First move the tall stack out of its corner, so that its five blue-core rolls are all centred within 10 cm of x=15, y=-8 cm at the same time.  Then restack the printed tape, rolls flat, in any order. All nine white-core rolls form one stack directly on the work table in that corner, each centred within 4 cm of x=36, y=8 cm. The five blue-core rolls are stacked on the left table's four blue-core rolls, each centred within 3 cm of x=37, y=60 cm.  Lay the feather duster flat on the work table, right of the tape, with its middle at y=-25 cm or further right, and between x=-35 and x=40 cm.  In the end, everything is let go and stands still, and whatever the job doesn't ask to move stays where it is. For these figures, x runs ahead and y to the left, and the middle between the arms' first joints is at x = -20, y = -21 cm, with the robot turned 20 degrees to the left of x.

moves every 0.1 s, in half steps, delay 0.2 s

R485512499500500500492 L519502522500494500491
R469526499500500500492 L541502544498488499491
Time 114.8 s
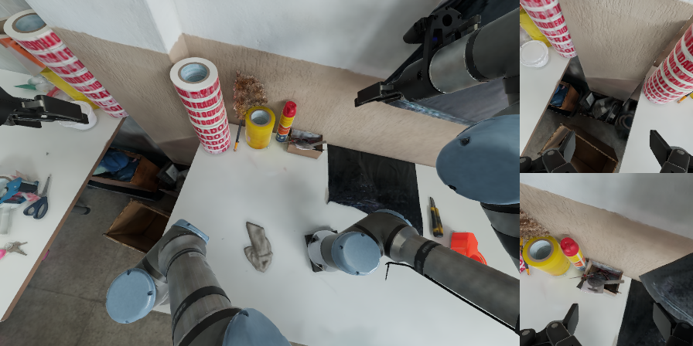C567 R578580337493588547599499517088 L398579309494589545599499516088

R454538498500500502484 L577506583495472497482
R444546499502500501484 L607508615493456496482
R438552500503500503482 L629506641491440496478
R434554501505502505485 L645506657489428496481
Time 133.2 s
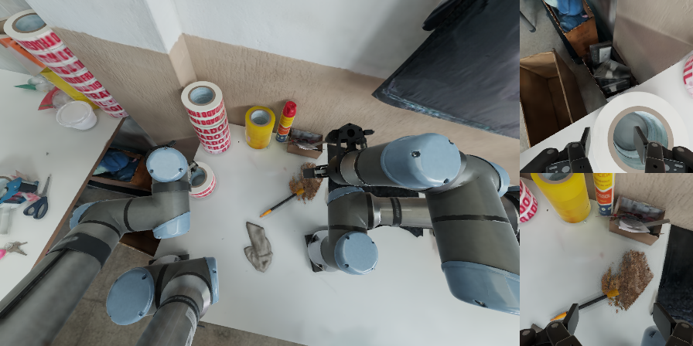C567 R554619301494594534599500516087 L434654305475594522566500576055

L525296634
L526298640
L528308646
L530318649
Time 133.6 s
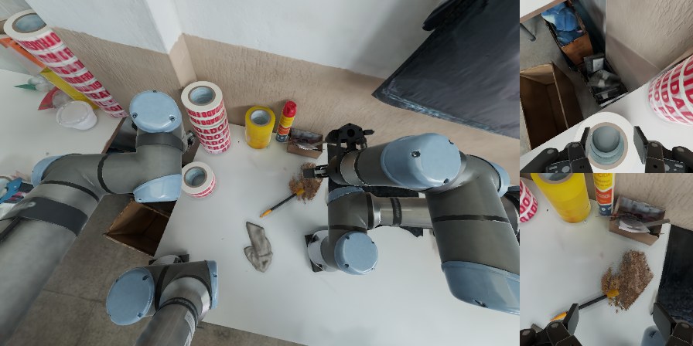C567 R554619301494594534599500516087 L437629320475594522566500576055

L533362661
L537402670
L534452656
L532490638
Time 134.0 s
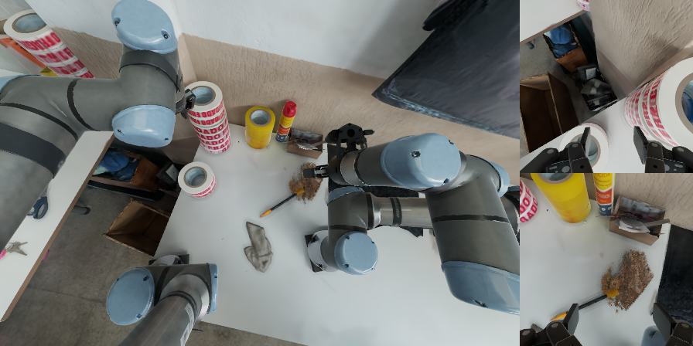C567 R554619301494594534599500516087 L440608339475594522566500576055

L523504597
L514510562
L508506535
L504502518
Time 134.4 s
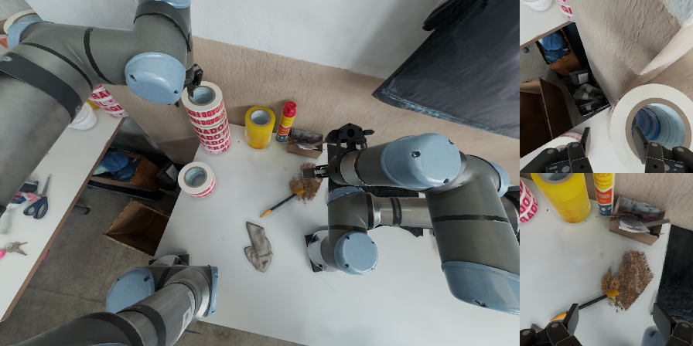C567 R554619301494594534599500516087 L443605355475594522566500576055

L504500507
hold
hold
hold
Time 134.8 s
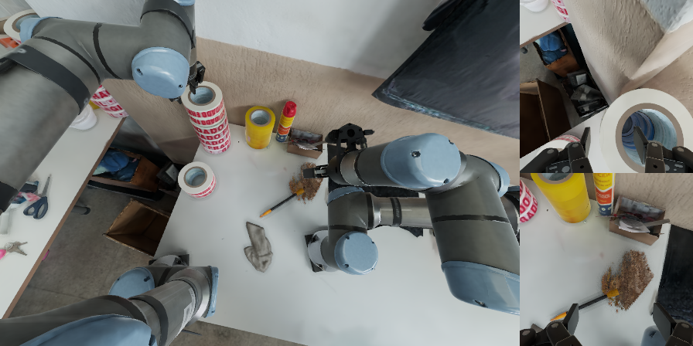C567 R554619301494594534599500516087 L444605358474594522566500576055

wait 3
L501534496
L504566493
L503584493
L503592495
L501572496
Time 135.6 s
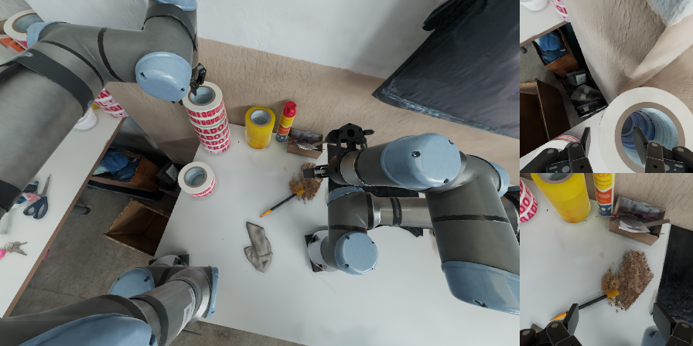C567 R554619301494594534599500516087 L445608358474594522566500576055

L501550498
L500528498500500500460
L500512500500500500460
L500502500500500500460
